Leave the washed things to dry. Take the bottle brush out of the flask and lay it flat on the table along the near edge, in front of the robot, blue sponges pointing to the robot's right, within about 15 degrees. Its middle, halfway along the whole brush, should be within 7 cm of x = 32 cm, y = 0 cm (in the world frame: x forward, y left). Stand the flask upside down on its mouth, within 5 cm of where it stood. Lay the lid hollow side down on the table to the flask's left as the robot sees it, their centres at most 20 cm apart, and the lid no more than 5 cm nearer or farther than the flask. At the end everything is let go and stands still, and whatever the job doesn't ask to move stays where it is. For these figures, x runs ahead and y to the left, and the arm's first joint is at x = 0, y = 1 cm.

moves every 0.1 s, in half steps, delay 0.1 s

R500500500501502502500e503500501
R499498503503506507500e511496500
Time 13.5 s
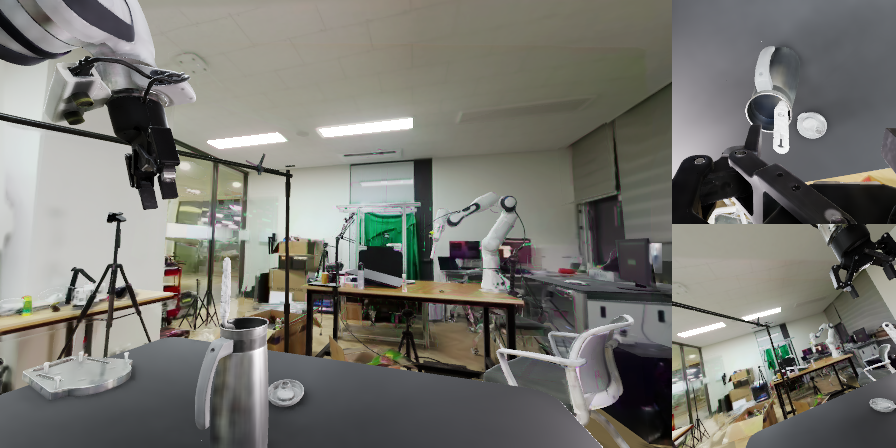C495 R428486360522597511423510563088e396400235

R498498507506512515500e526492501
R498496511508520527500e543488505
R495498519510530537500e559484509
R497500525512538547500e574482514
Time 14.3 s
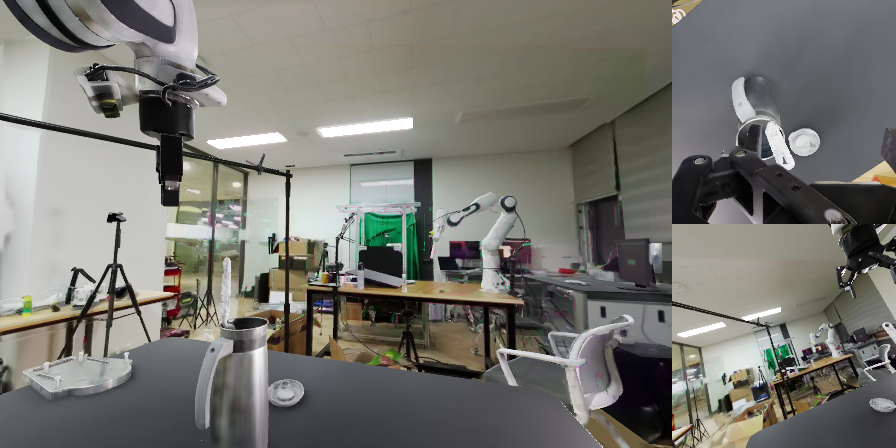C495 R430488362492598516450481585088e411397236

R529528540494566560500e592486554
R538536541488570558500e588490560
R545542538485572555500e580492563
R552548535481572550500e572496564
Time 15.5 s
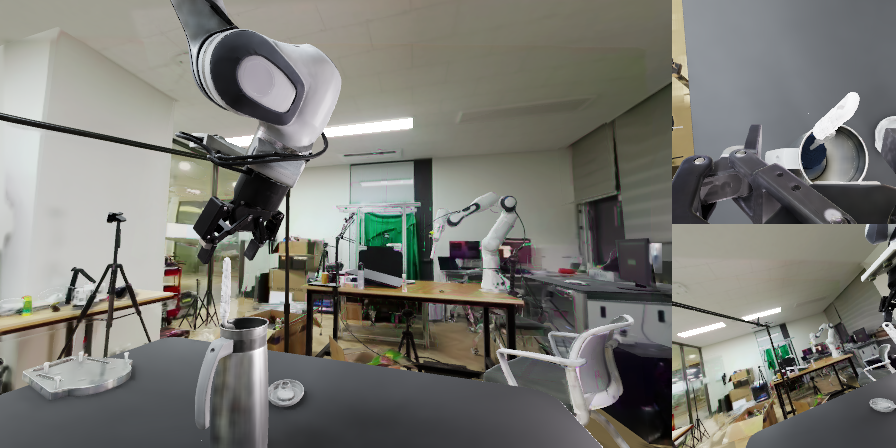C495 R454510365452583527549501587088e437396254

R519504516495516504500e504500520
R509496518497510503500
R505494517498508501500
R505492517
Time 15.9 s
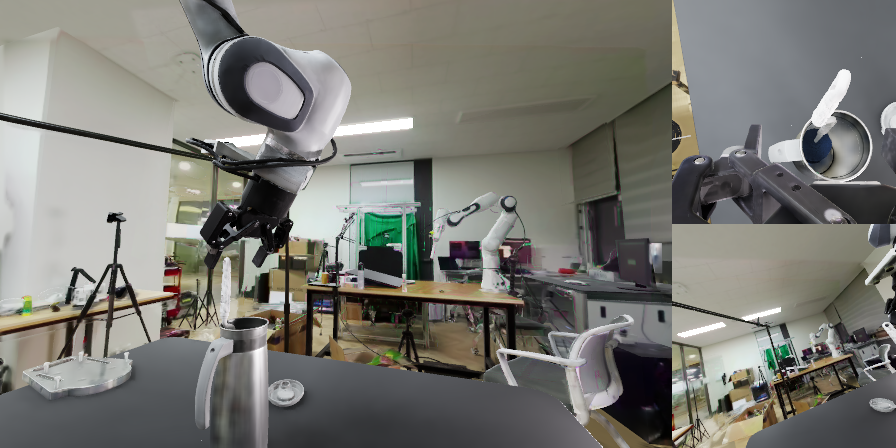C495 R455511365452583527554504584088e438396256

R506492515
R505494513
R503496507
R501500504
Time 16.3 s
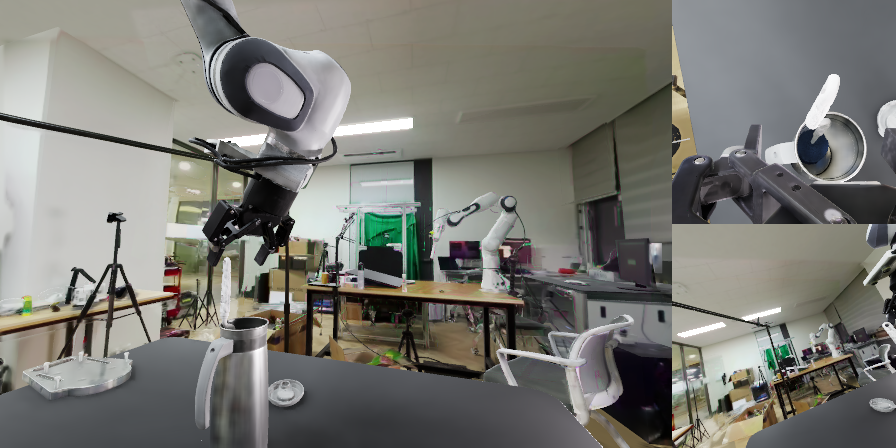C495 R456510367452583528556504583088e437396257

hold
hold
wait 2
R488520509503498501491
R481534516503498501491
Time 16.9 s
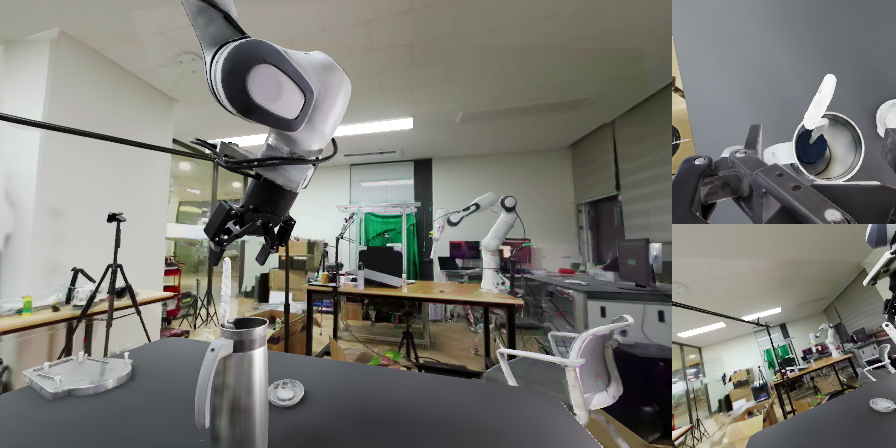C495 R455510368451582529557504582082e437395259

R475546518502496499493
R480542510
R485542506499496496492
R487536505499496496492
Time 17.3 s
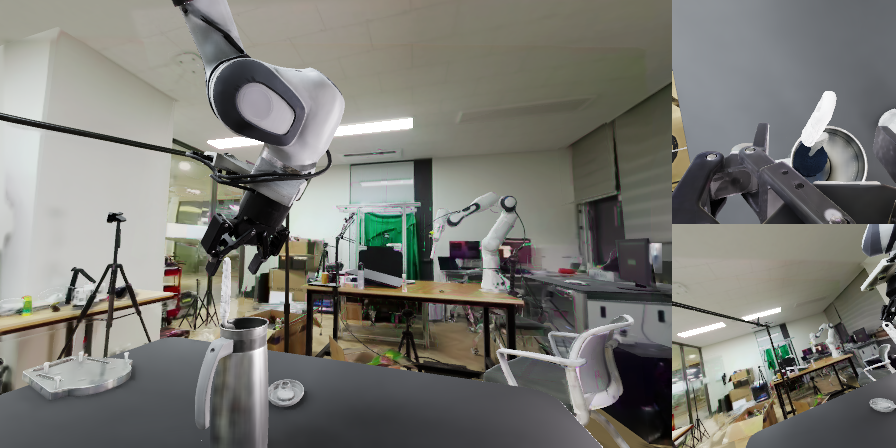C495 R452515371451582529556505582074e435395265

R489534504501496497493
R491530504
R493526503
R494524502
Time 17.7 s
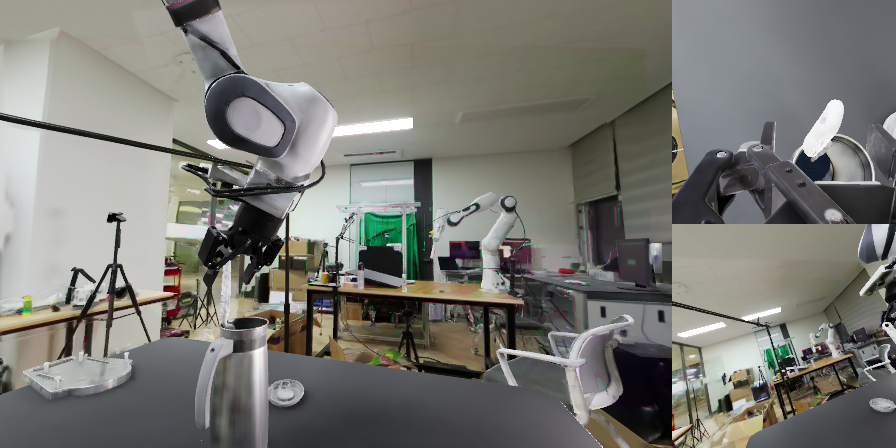C495 R450519372451582529556505582070e432395270

R494522502
R495520504
R498516501
R500510500
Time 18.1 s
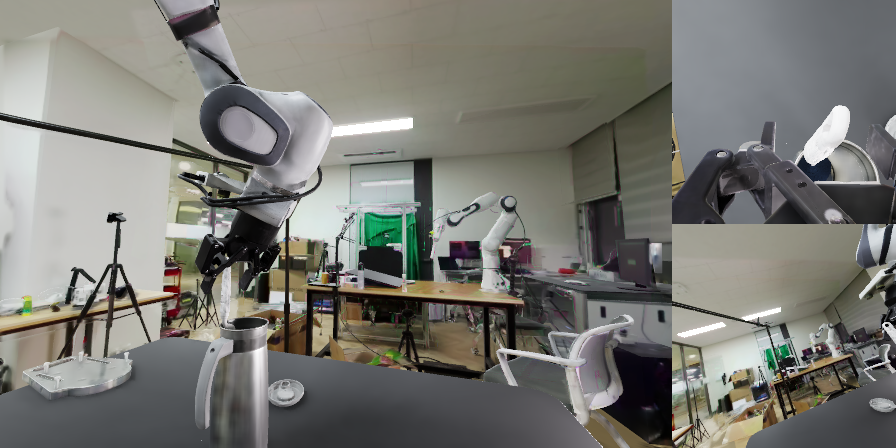C495 R449522373452583529557504582070e429395274

R501506497
hold
R499500496
R498498494
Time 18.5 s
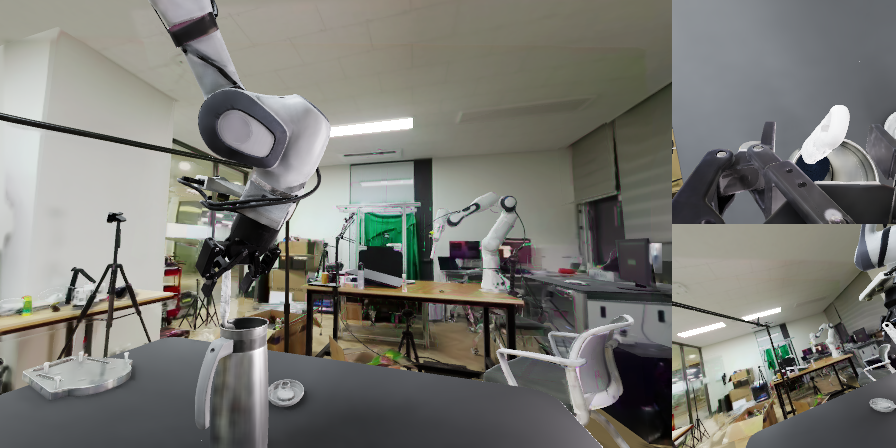C495 R449522373453583529556504582070e428395276

R496498495
R496498495501498502460
R496498495499498503460
R496498495499498503460
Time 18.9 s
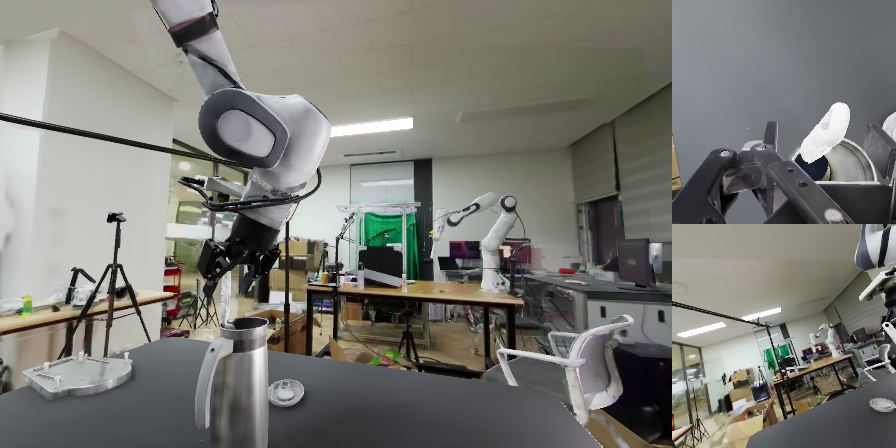C495 R449522373453583529556503583057e428395276

R497498497499498503460
R499498498500500500460
R502498499500500500464
R502498499500500500474
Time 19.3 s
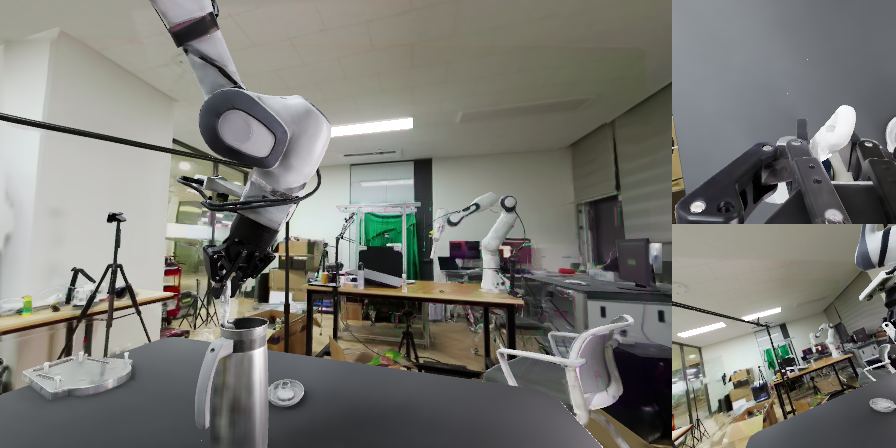C495 R449522373452583528555504583016e428395276

R502498499500500500485
R502498499500500500485
R502498499500500500485
hold
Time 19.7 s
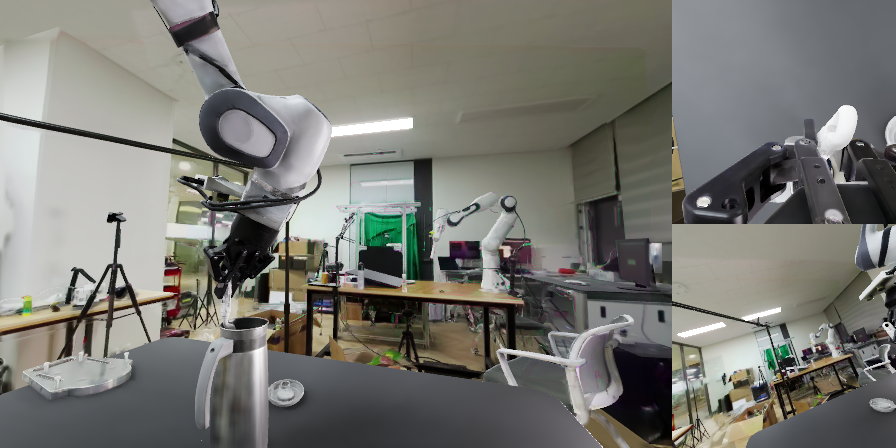C495 R449522373452583528555504583016e428395276

hold
hold
hold
hold
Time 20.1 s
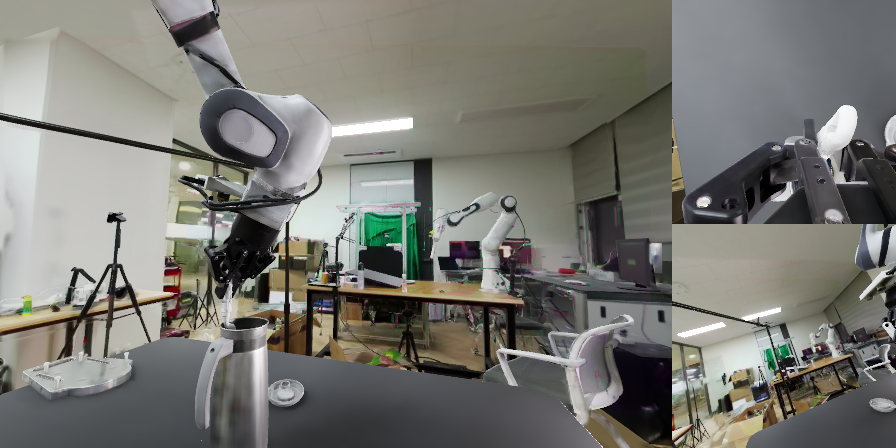C495 R449522373452583528555504583016e428395276

hold
hold
hold
R500454500
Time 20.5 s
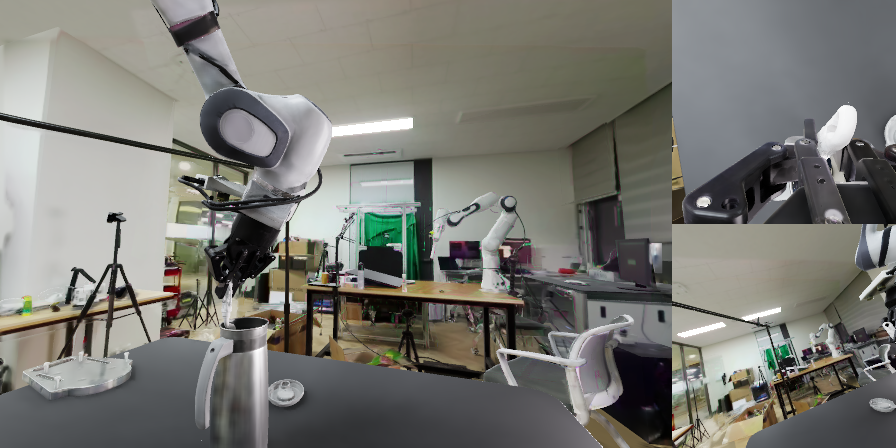C495 R449522373452583528555504584016e429395273

R504410499
R511368502
R516340507509506507490
R515330500510506509490
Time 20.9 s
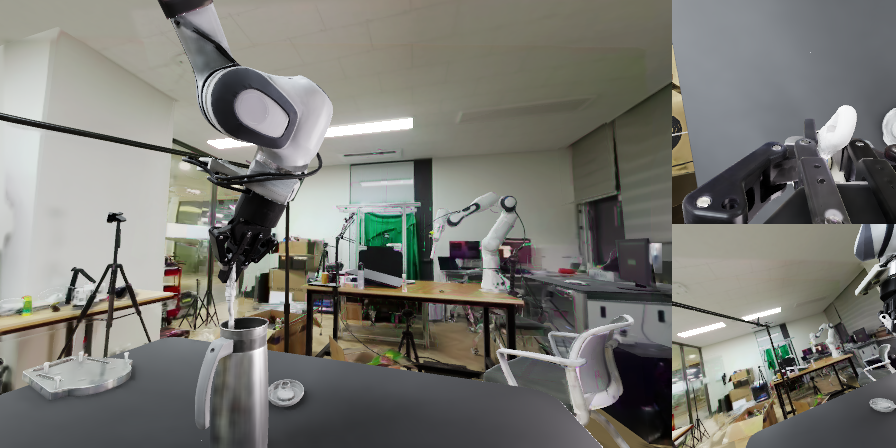C495 R452509372454585525554504584015e435395262

R510336494507504508490
R502344493502502506490
R494352496
R489358498
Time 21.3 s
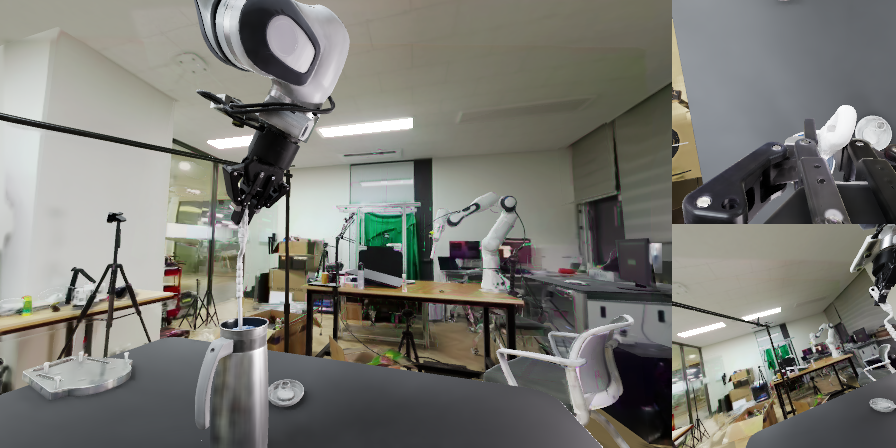C495 R456483371452583530555502584015e440398246

R486362501
R484364504
R485364506494500500490
R486408508494500500490
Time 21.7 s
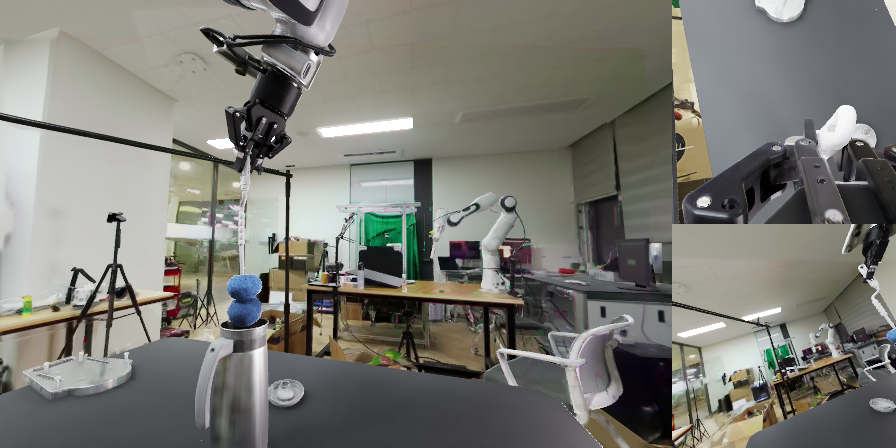C495 R456460370452582530555501584015e439399240

R486454508494500500490
R484494508494500500490
R484514508492500501490
R482516509492500501490
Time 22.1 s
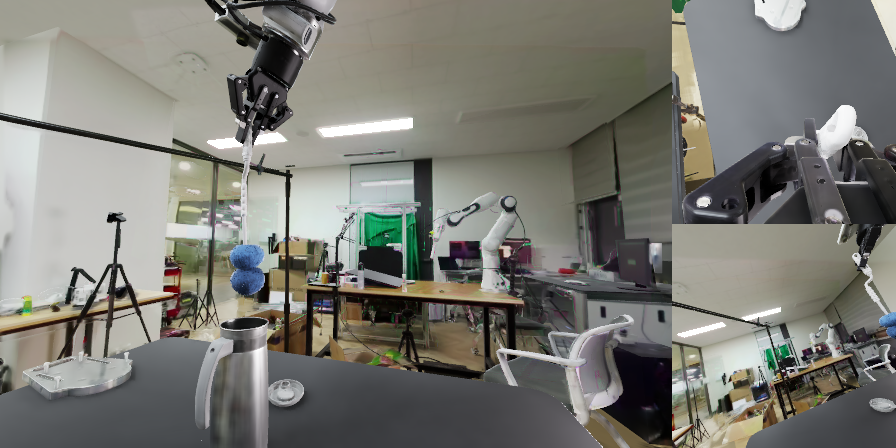C495 R456453370452582531556501583015e439399239

R482516509494498500490
R484514513
R487512511
R491508510
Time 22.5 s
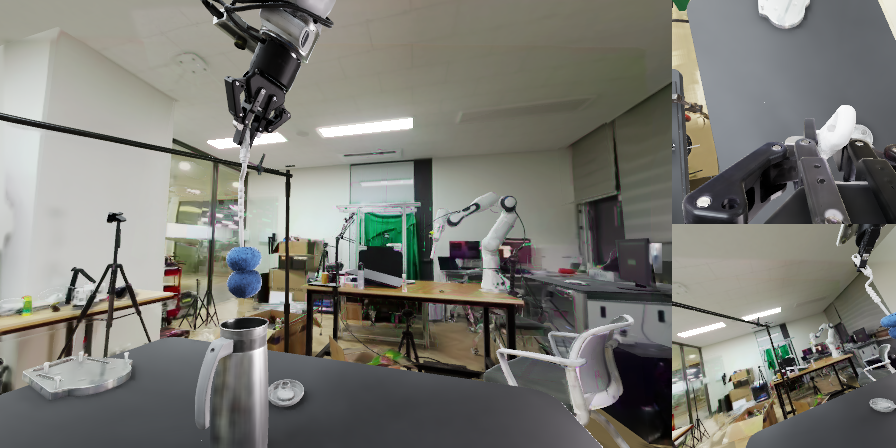C495 R454455371453583528555503584015e439399240

R497502508
R500496504
R501492504
R501492504
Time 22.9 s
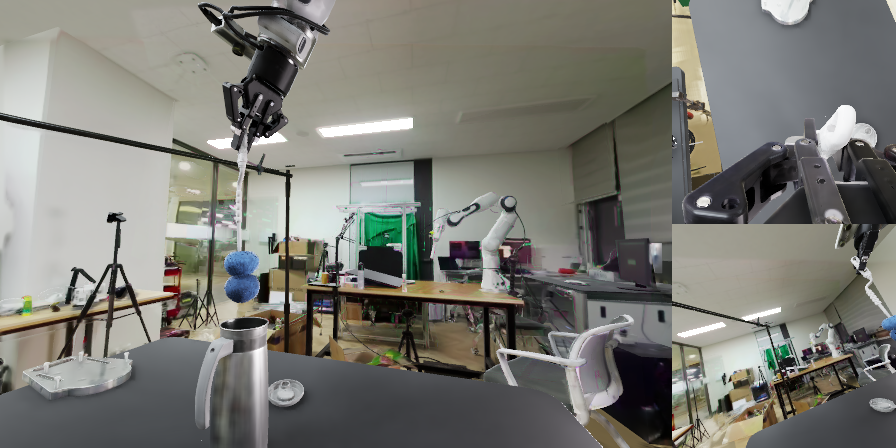C495 R454456371453584527555504584015e439398241

R501492504
R501494502
hold
hold
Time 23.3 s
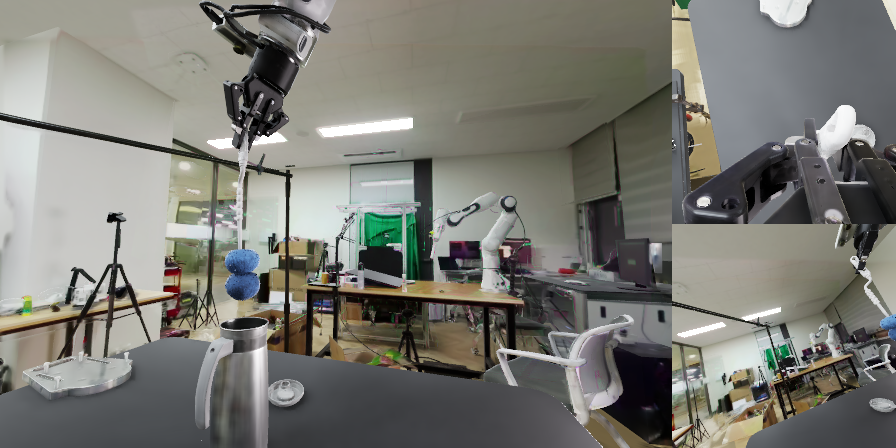C495 R454455371452583528555504583015e438398241

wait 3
R479512480494498491490
R459524460491498482490
R443536441485496472490
R455532447488498475490
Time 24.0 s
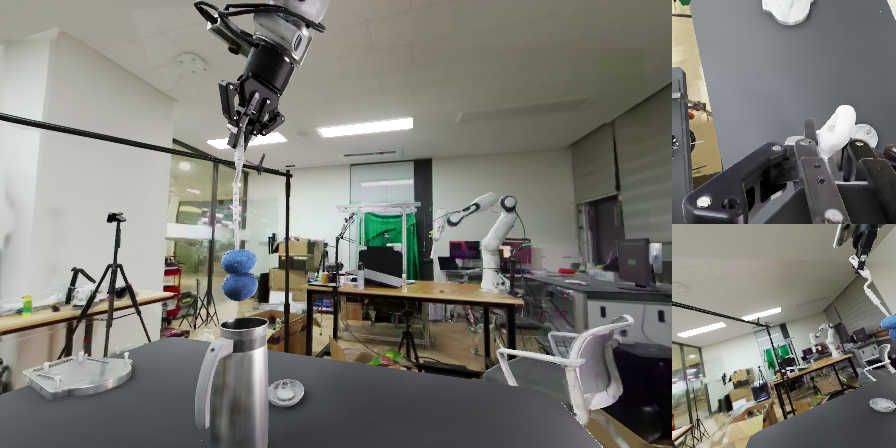C495 R448456368457587523553504584015e437399239

R457536439487500473490
R459542432488500470490
R451548425486500465490
R463540439489500472490
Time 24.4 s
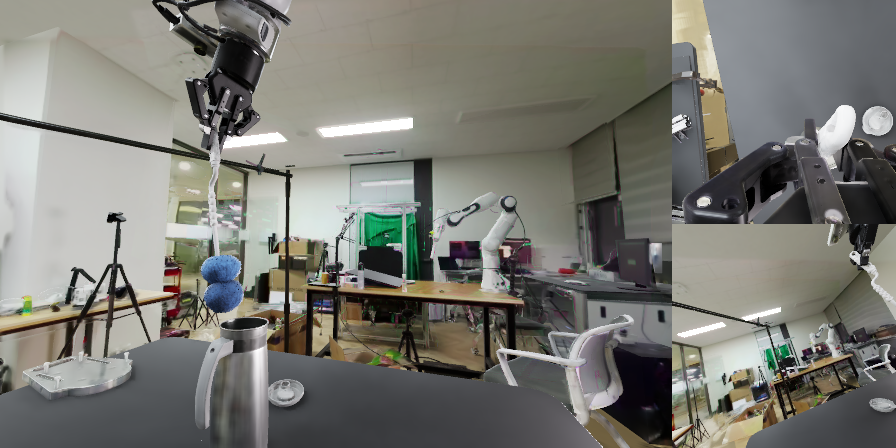C495 R442460362466593517552503585015e435400234

R463542437488500470490
R466546434488500468490
R461552427486500465490
R455560423483498462490
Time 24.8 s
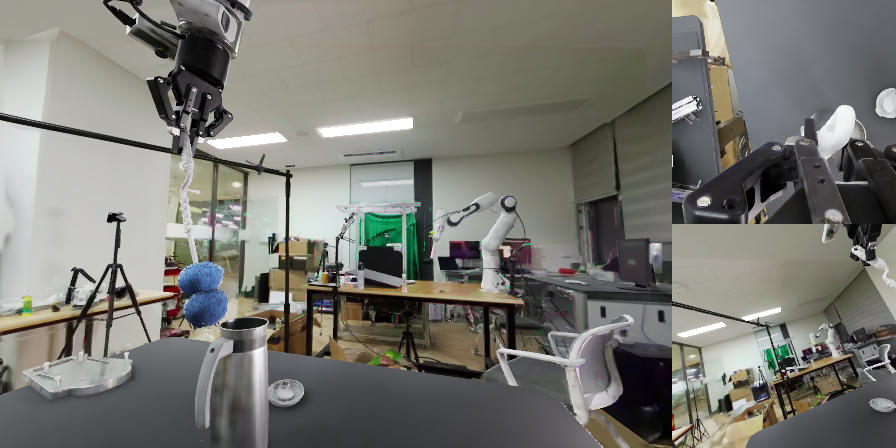C495 R432465354480597511551501586015e432401228

R459566422482498460490
R468564429483498462490
R476574434483500462490
R482582438482500460490
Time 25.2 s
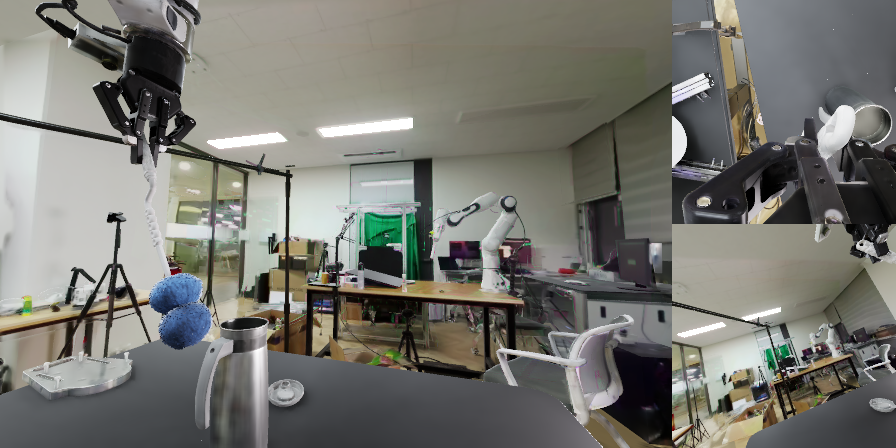C495 R424474346495600502549500587015e429402224

R490578446484500463490
R497584454484498463490
R503590463485498463490
R506588472486498465490
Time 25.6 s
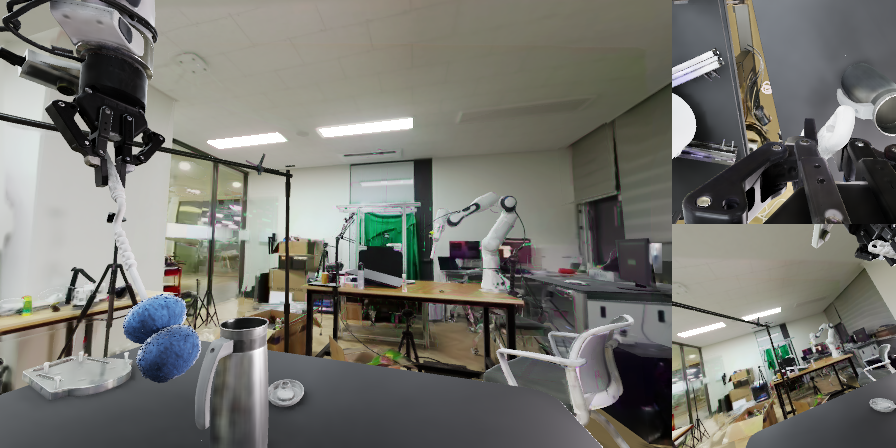C495 R420483340508600495548500588015e427402225

R509598484487498466490
R510604494488498468490
R513610499488496468490
R516612502488496468490
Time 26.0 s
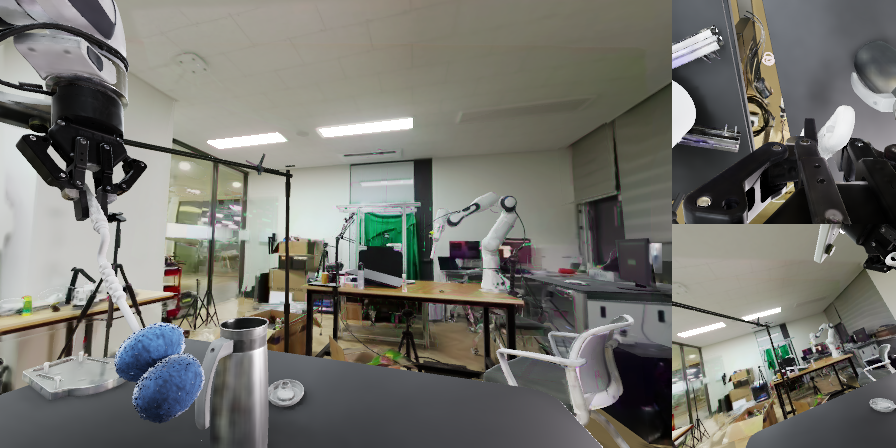C495 R419496338521597489548499588015e423399231

R517614506488496470490
R518614508487496473490
R518592508489496477490
R520590507489496477490
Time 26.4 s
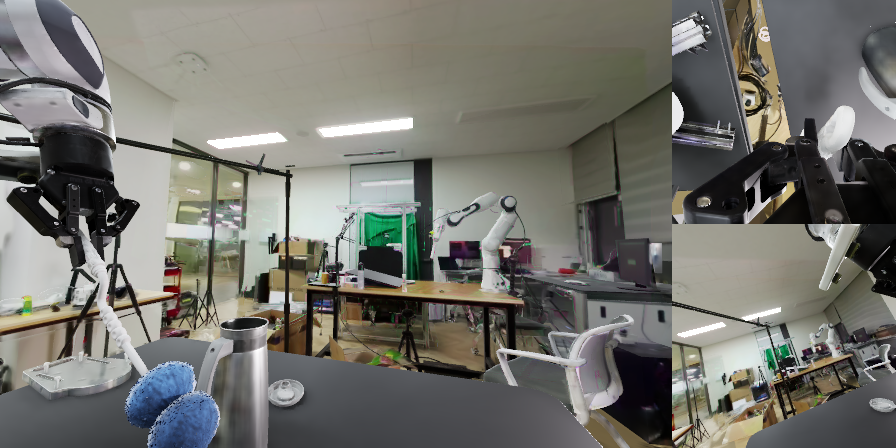C495 R419510338532593484547499588015e420395242

R520594507491494476490
R519602510490494474490
R517588506489494478490
R517594506488494479490
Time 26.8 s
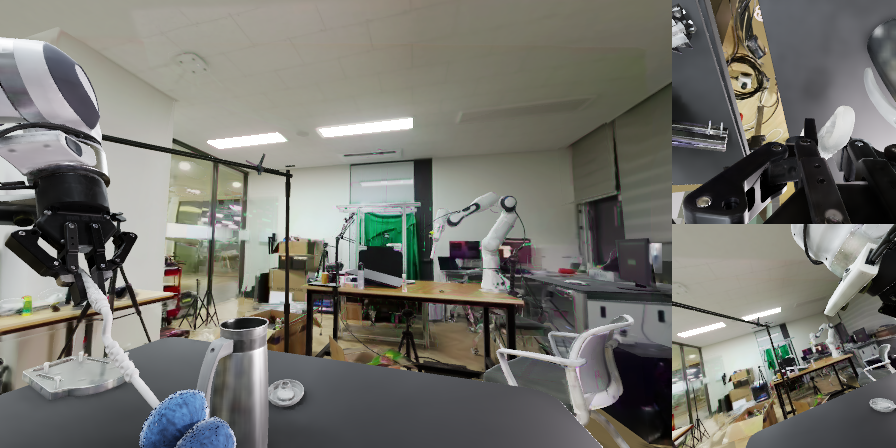C495 R420524339542588480546498589015e415393258

R516596509488494479490
R516602513489494477490
R514588514490496480490
R511592513488494481490
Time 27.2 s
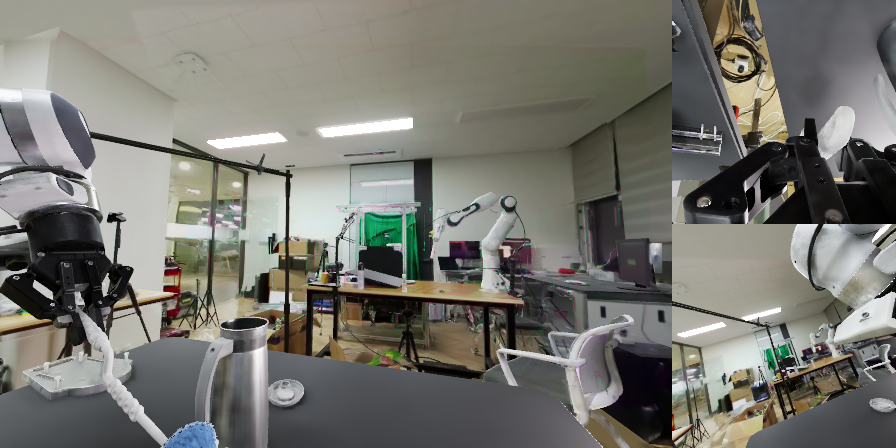C495 R421534339550584477545497589015e412394272

R512596515488494481490
R510604513488494479490
R507592512489494483490
R504598511488494481490
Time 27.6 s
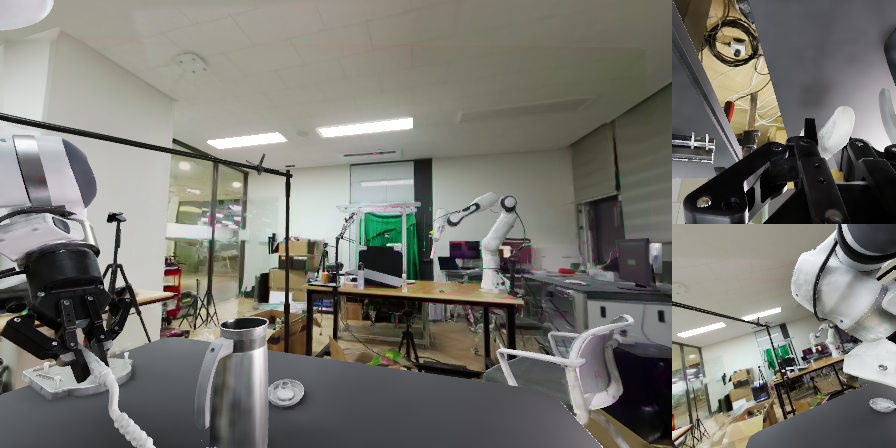C495 R422546340557578474545498589015e407398288

R506602510488492481490
R506608510486492480490
R507592508487492484490
R510596509486492482490
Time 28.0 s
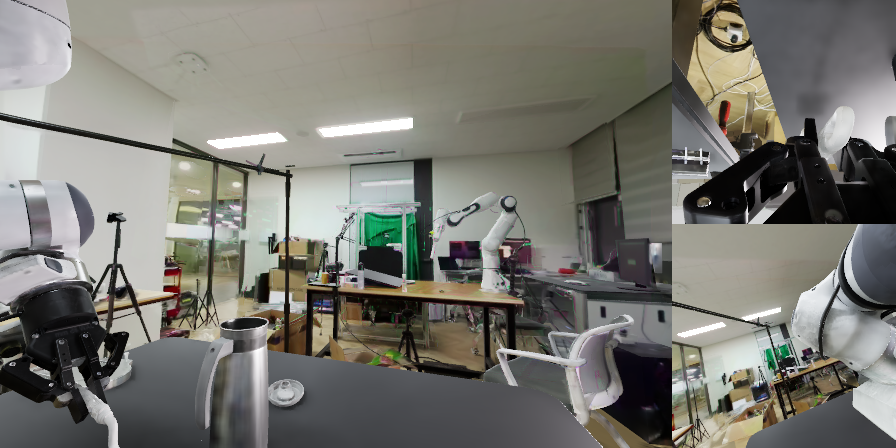C495 R422558341563572471543498590015e401407303

R511600511488492481490
R512608508488494479490e391612577
R508590503489496483490
R509588501490496487490
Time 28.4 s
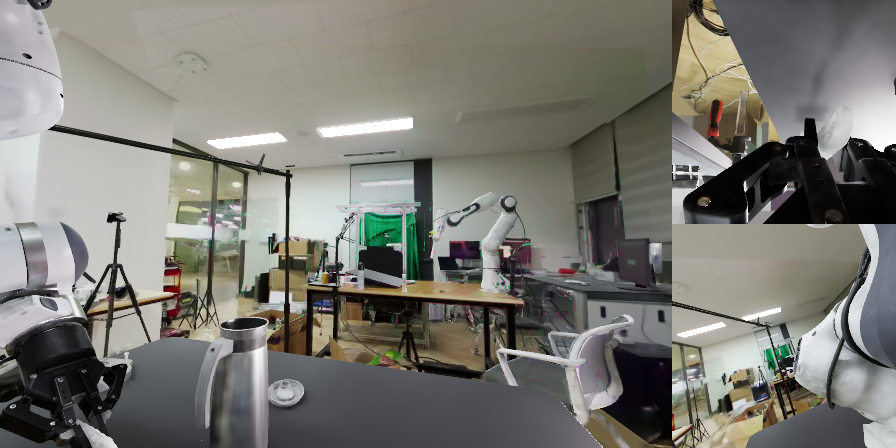C495 R423571343571563470541498591015e388419313

R509582501490498491490
R510576498491500493490e432582529
R511568496492500495490e432576518
R509560494492498497490
